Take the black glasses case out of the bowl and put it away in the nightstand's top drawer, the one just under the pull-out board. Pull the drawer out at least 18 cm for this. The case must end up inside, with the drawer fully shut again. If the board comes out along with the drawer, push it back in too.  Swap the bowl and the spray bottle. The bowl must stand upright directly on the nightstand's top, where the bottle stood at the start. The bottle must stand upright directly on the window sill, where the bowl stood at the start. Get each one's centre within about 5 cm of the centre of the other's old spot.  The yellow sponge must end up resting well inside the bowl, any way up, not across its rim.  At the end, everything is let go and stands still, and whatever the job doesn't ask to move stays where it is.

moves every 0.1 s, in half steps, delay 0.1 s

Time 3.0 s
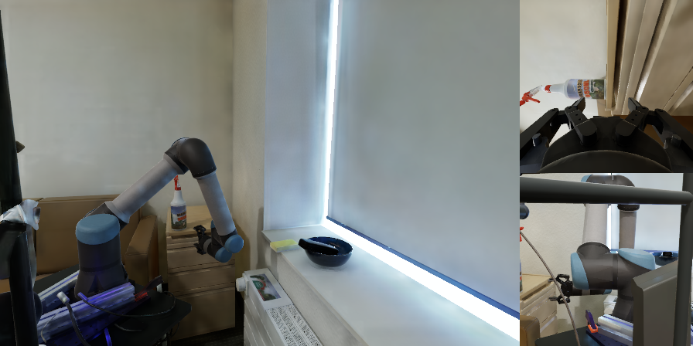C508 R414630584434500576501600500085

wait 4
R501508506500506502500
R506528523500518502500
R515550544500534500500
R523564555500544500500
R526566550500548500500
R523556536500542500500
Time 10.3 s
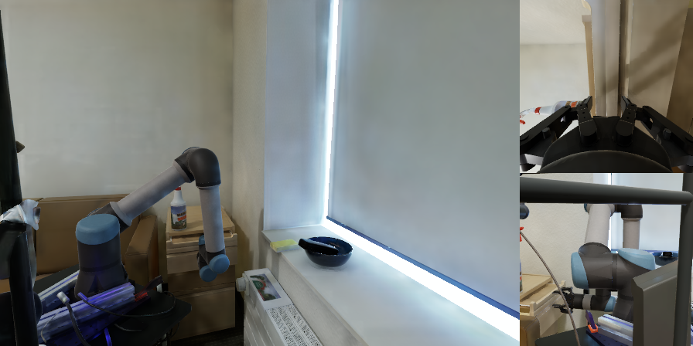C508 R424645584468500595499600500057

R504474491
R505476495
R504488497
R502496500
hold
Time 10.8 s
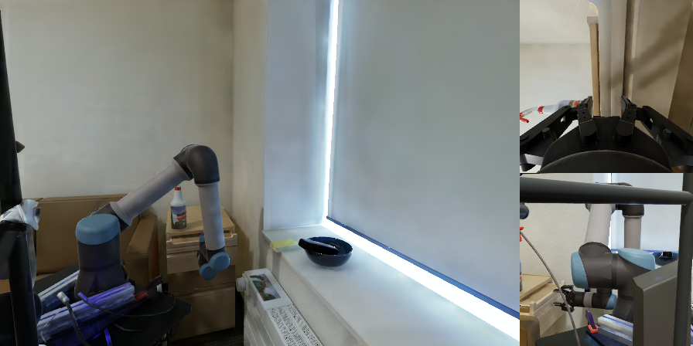C508 R425642583468500595500600500057

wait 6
R501498496500492500500
R507496484500472500500
R514490469500454500500
R516490466500458500500
R510496480500478500500
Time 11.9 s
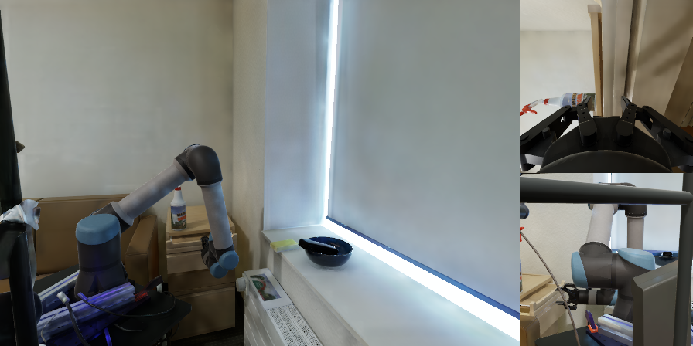C508 R426641580451500587500600500057

R505500495
hold
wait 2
R498502500500498500500
R488500500501494496500
R475496499504486489500
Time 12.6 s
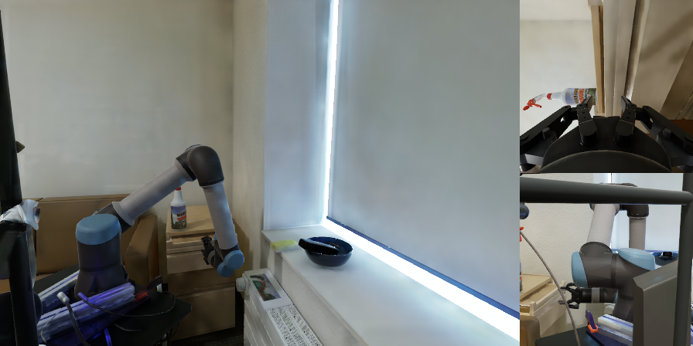C508 R427640578445500584500600500057

R461494497506478480500
R452496495507470474500
R446500492507464470500
R442504487505460464500
R442510485504458458500
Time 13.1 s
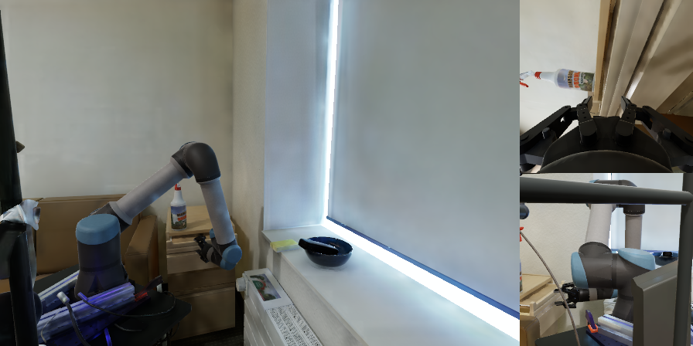C508 R417640577430507571517598507057

R448518482503456451500
R460526483500456447500
R474530483497458442500
R490532488496462438500
R505532493496466436500
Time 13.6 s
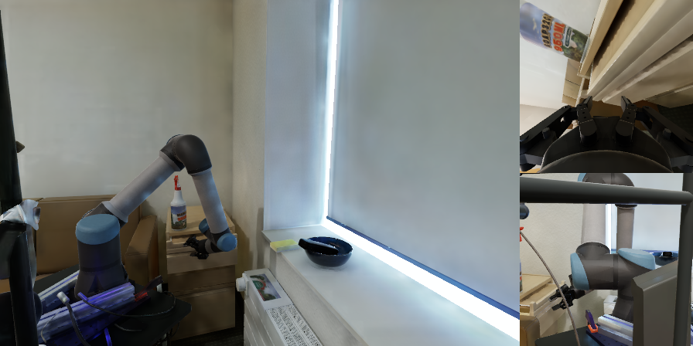C508 R408646573419539544551584519057

R521526502497470433500
R536518509497476431500
R548506515499482431500
R555496522500488435500
R558484528502492438500
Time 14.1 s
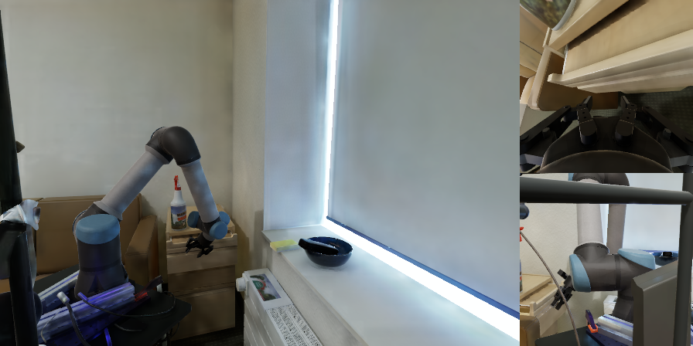C508 R416651574445578528583548531057

R557474530504496444500
R552466529505500450500
R544462526506502458500
R537464523507502464500
R526470517505502475500
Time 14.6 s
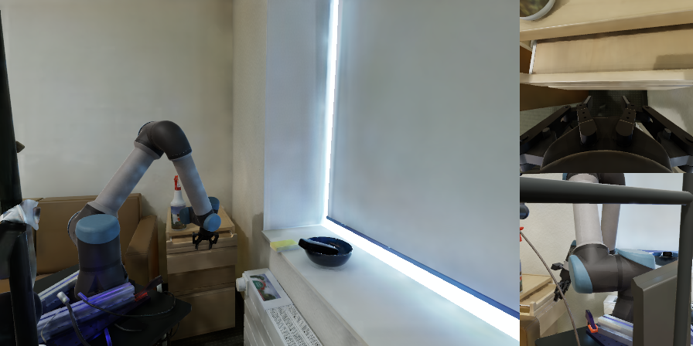C508 R428645580480593530594510533057

R514480511503502485500
R503488506501500494500
R500494502
R498496500
hold
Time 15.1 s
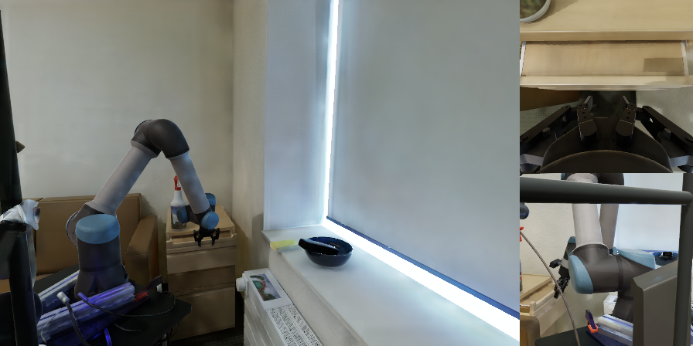C508 R431642582489594532595501532057

R498496500
R498496500
hold
R496498513
R492500524
R490500531
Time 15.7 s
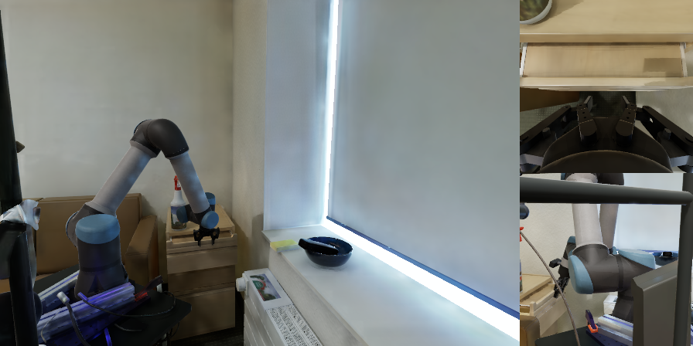C508 R431641583489594532595500532057

R490502531
R490502531
R489504529
R489504529
R490506531
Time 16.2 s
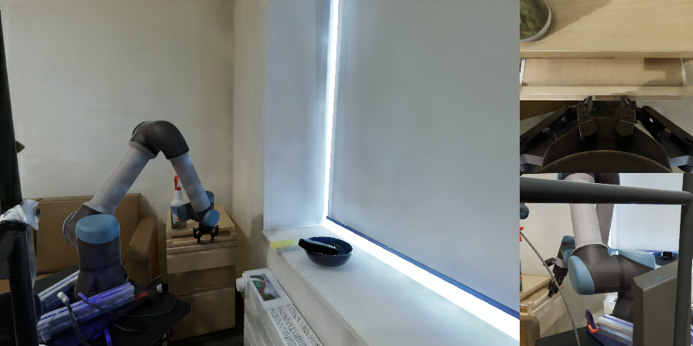C508 R428641590489594532595500532057

R488506531
R488506531
R488504531
R490504531
R491504526
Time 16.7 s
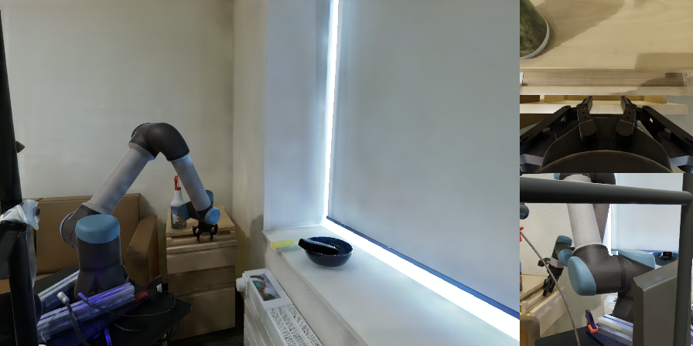C508 R426641597489594532595500532057

R492504522
R495504515
R496506513
R497506507
R499506504
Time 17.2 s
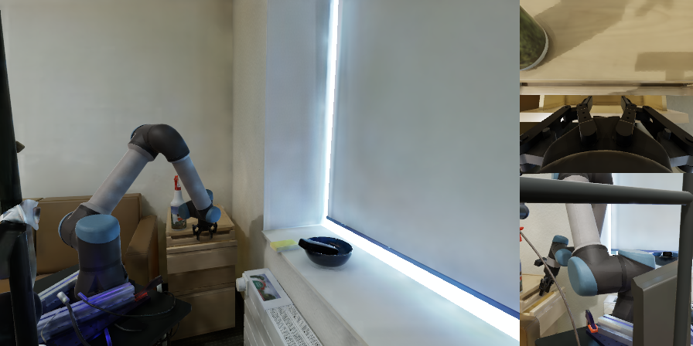C508 R425641601489594532595500532057

R501510496
R502516489
R502526489
R500534492
R501540494
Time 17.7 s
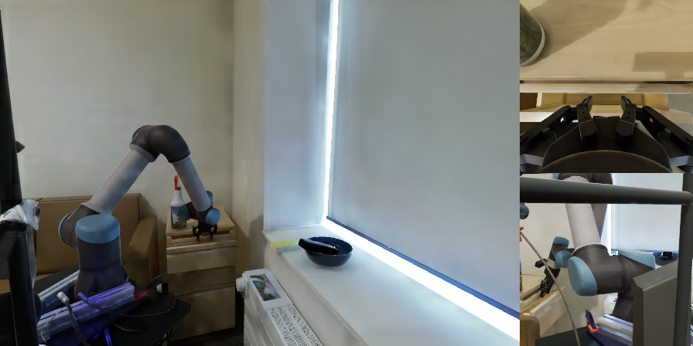C508 R425643600489594532595500532057

R501528496
R504516487
R506508480
R509506472
R511502471
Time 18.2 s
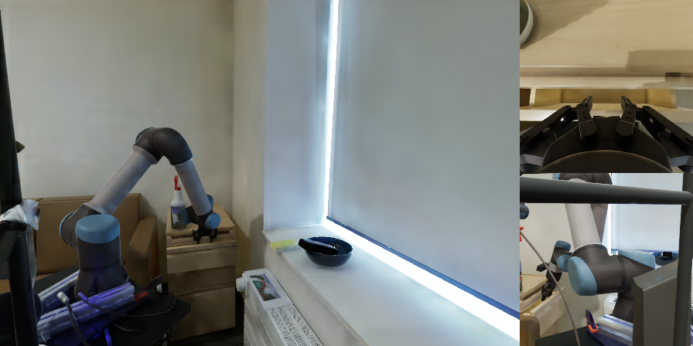C508 R425648597489594532595500532057

R512502467
R512502467
R512502467
R512500467
R512500467
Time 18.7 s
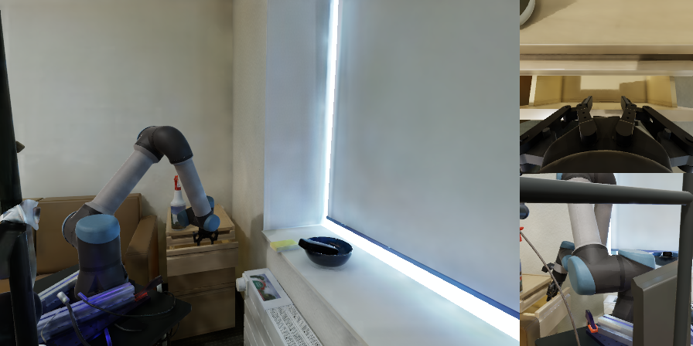C508 R428648591489594532595500533057

R512500467
R508502478
R508502476
R509500474
R512500465
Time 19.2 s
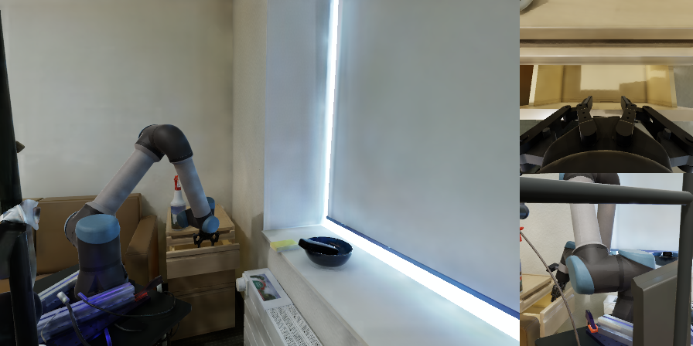C508 R430648585489594532595500533057

R512502467
R512502467
R512502467
R512500467
R512500467
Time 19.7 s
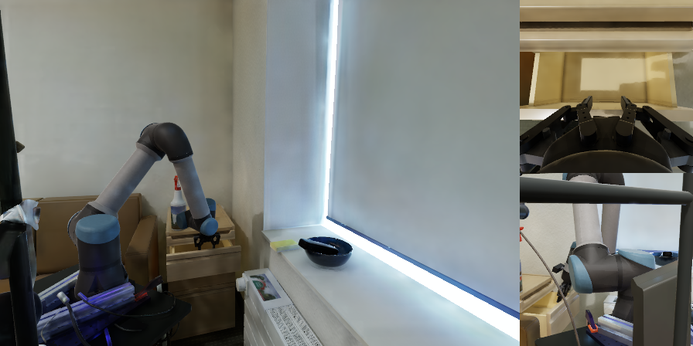C508 R432648578489594532595500533057

R508500476
R508500476
R509500474
R512502467
R512502467
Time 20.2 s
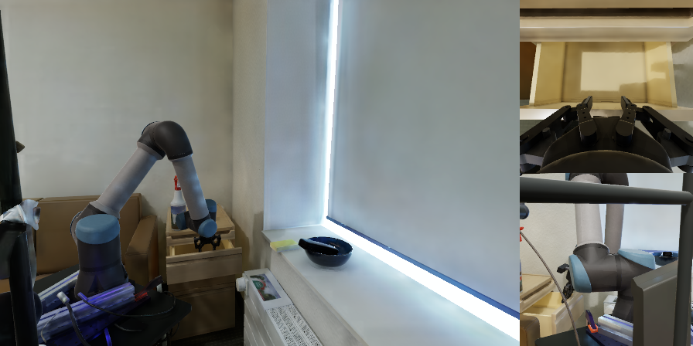C508 R434648572489594532595500533057

R512500467
R512500467
R512500469
R510502469
R508500476
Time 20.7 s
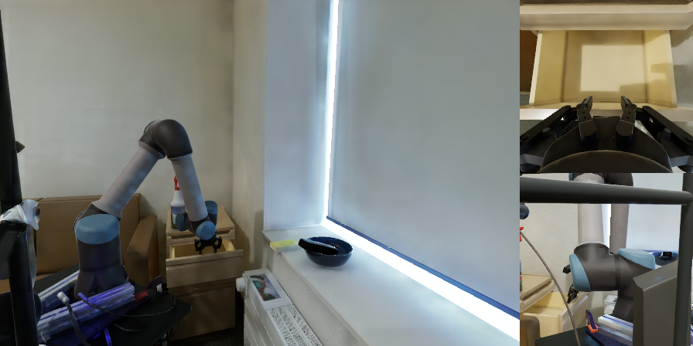C508 R436648565489594532595500533057

R506500480
R507500482
R506490489
R501480496
R500470500500502500521
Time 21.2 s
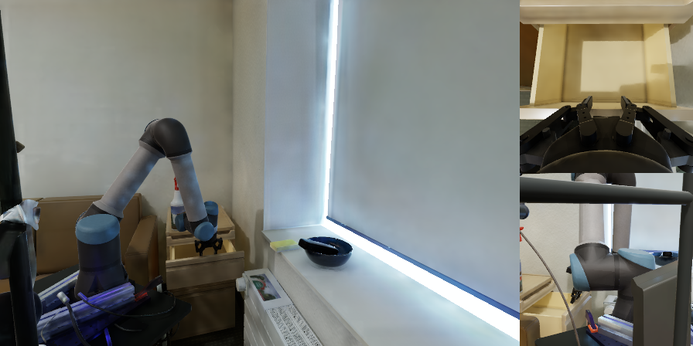C508 R438647561489594532595500533057

R502468498500502500521
R502468498500500500520
R501468496500500500508
R499478496
R500490498
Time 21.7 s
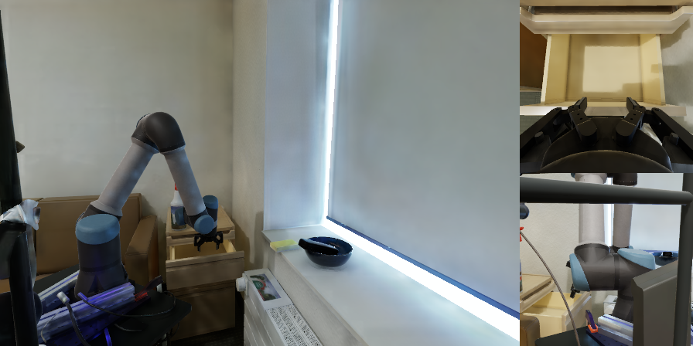C508 R438639561489594532595500532078

hold
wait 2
R512498500498502502500
R545488502496510503500
R592470503494522503500
R638450500490534502500
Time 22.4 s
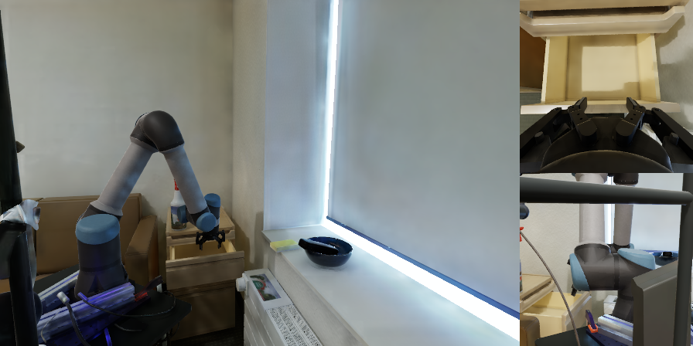C508 R443637561489594531596501528078

R669430490489542504500
R687410478487546505500
R689394464489548504500
R680384451488548502500
R660384443489546504500
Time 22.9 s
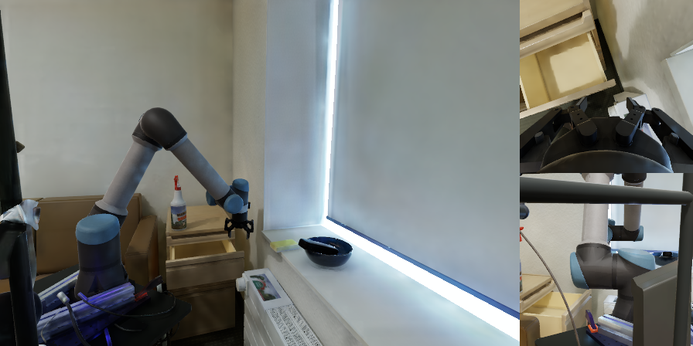C508 R481619557496597525600506494078

R631392442491540504500
R598412451493530503500
R561440466496520501500
R528472485498508498500
R509490494
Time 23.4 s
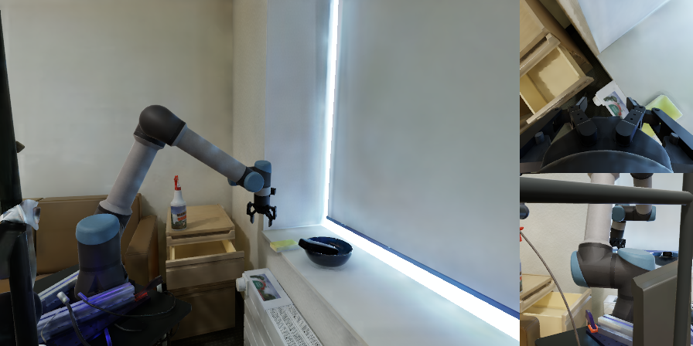C508 R505600546498598519595508469078

R504496499
R502496500
R502496500
R502496500
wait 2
R520496488498506500500
R569488456494524503500
R631480408489546506500
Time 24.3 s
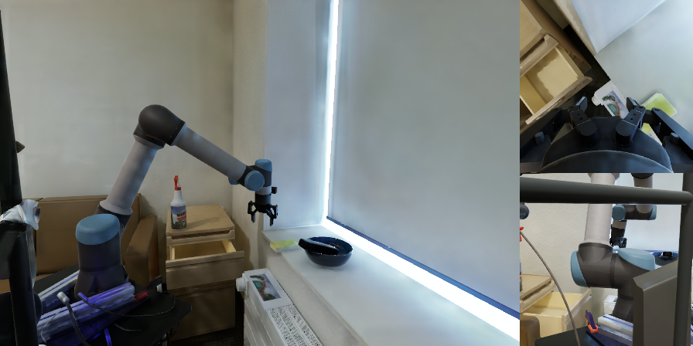C508 R508599544500598518594507466078

R680474357485564507500
R698470320481576508500
R689470295481578508500
R660472294483574507500
R620480320487560507500
